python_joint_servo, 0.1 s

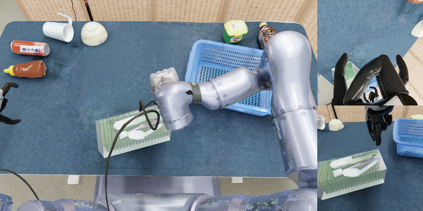R joints 91 -90 46 -108 41 92 -93, 357 -20 145, -29 29 -91, 95 20 -23, 44, tips -32 94 116, -50 127 135, -46 76 90, -56 72 72, -63 75 50. L joints -8 -66 -4 -93 81 81 5, 348 435 158, 40 -53 -75, 89 5 45, 96, tips 30 74 132, 43 155 136, 39 78 82, 46 78 64, 56 80 46. Camera -2 -6 795, 47 -1 -88, -2 -100 0
right.servo_j([1.587, -1.579, 0.800, -1.884, 0.724, 1.614, -1.616])
right.gripper.move(0.044)
right.move_thumb(-0.032, 0.094, 0.116)
right.move_index(-0.050, 0.127, 0.135)
right.move_middle(-0.046, 0.076, 0.090)
right.move_ring(-0.056, 0.072, 0.072)
right.move_little(-0.063, 0.075, 0.050)
left.servo_j([-0.133, -1.150, -0.063, -1.630, 1.412, 1.420, 0.082])
left.gripper.move(0.096)
left.move_thumb(0.030, 0.074, 0.132)
left.move_index(0.043, 0.155, 0.136)
left.move_middle(0.039, 0.078, 0.082)
left.move_ring(0.046, 0.078, 0.064)
left.move_little(0.056, 0.080, 0.046)

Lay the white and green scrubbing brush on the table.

right.servo_j([1.622, -1.601, 0.815, -1.821, 0.753, 1.598, -1.647])
right.gripper.move(0.041)
